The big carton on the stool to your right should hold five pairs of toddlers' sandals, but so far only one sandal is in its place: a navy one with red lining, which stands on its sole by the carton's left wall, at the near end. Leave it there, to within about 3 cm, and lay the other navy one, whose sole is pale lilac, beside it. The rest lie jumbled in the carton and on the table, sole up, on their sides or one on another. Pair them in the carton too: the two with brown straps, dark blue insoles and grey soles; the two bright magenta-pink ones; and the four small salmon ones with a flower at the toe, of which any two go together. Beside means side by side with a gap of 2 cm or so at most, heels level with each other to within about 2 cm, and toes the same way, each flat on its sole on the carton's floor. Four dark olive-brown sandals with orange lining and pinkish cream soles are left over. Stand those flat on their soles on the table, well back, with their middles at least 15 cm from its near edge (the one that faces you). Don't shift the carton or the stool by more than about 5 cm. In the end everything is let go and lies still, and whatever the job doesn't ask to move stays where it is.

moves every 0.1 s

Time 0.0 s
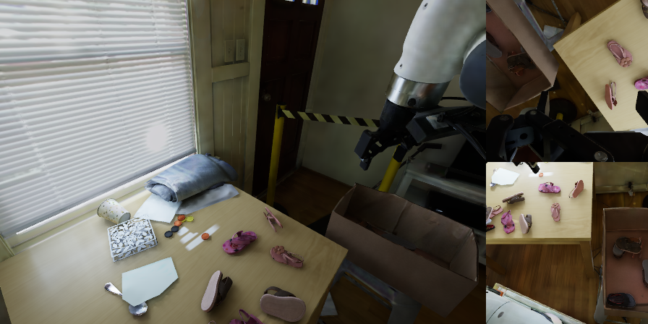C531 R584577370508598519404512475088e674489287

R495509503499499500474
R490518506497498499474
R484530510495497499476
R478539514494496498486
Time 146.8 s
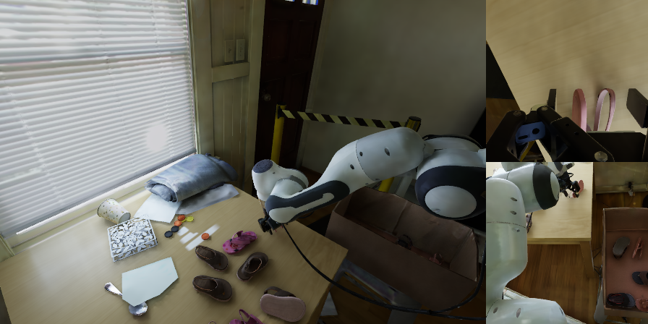C531 R543688424527595514415530457072e608567351

R497502501500500502460
R498502500500500502460
R498501499500500501460
R499500499499500501460
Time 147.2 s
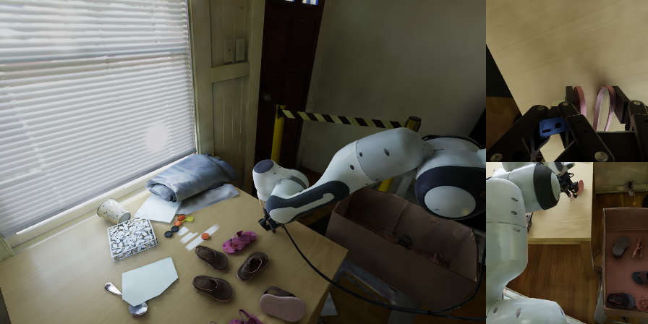C531 R542689425525596514414529457041e609567351

R500500498499500500460
R500500498499500500461
R500500498499499500462
R500500498499499500462
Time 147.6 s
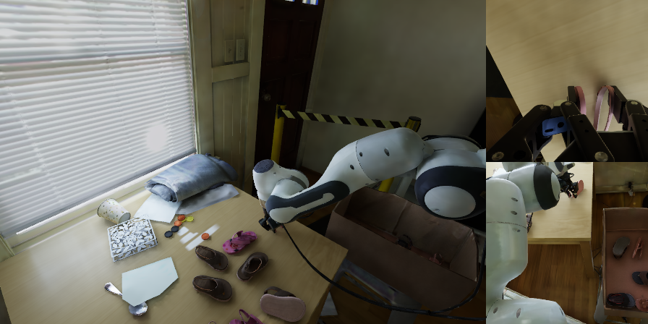C531 R542689425525596514414529457039e609567351

hold
hold
hold
hold
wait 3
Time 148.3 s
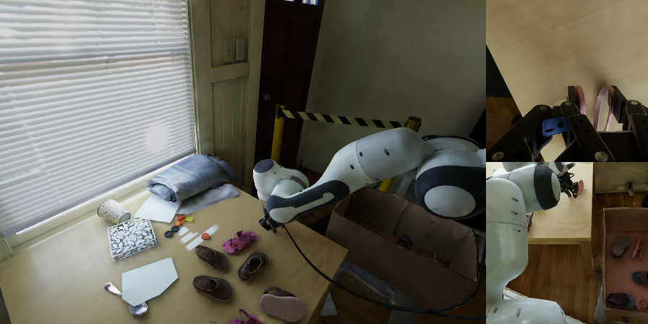C531 R542689425525596514415528456039e609567351

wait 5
R499489498
R498478497
R501462492
R508448490
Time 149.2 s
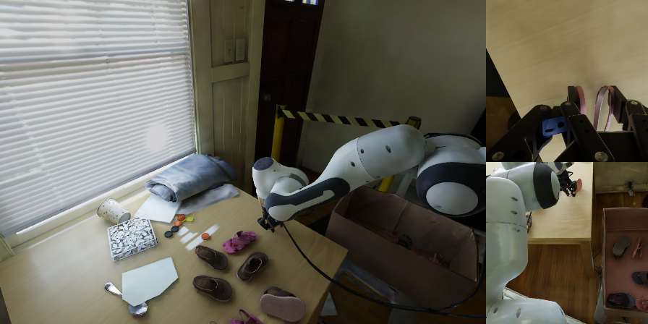C531 R540685424523596513415527455039e609564351

R518445485494503503490
R525448479488505506490
R533452473482506509490
R540455471479506511490
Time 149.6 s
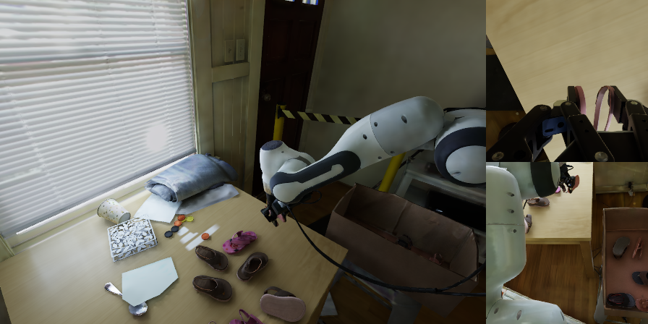C531 R543673418517599499411515456039e614549353

R544460468478506512490
R545464465478507512490
R536474472485505508490
R533482473489505510490
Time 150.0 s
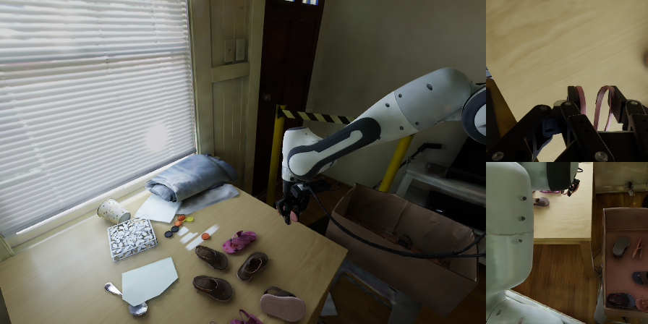C531 R552664411503597477409494460039e625536359

R530489473492505513490
R530495472496506518490
R534497475499507521490
R537501476501508523490
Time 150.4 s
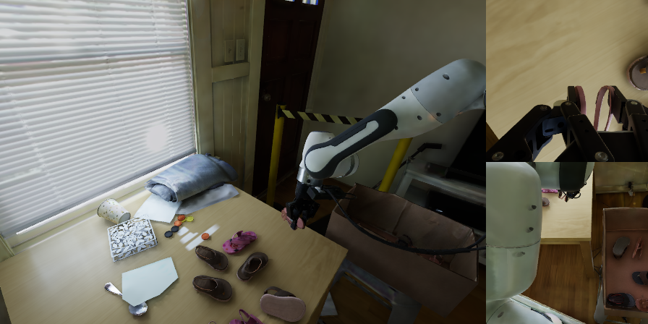C531 R556665403482594470411472466039e636528362

R539503476502508523490
R539506476502508523490
R536508478502507522490
R529506485502505515490
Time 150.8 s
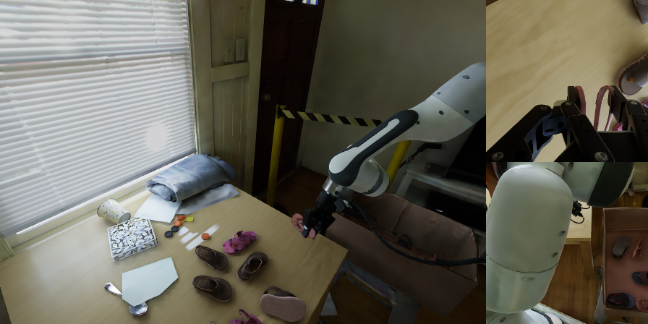C531 R564667396456586472419449472039e652525367

R522508489502505513490
R515509493501505512490
R510510493501504512490
R508509497500504510490
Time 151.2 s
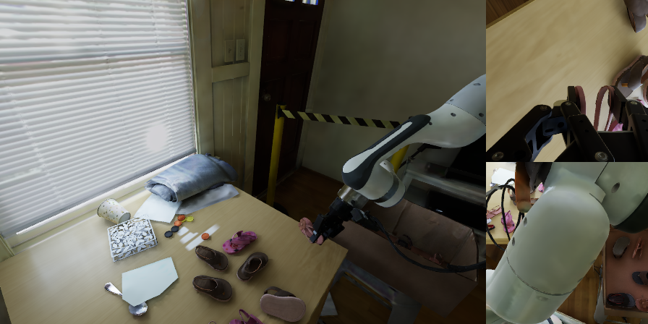C531 R569669392445579474425439473039e665529373

R507509499500504508490
R506508501500504507490
R505507500500504507490
R505507500500503507490
